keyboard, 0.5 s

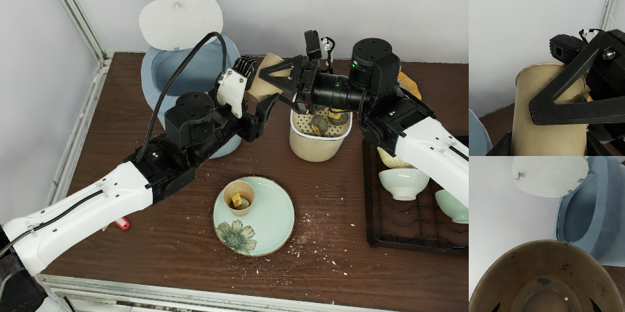R 30 538 433, -93 14 35, 23 95 21, 65. L 13 540 414, 64 16 75, 76 1 -65, 59. Camera 862, -6 89 46, 100 7 0

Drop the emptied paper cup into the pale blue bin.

R> z20 L> w1 x2
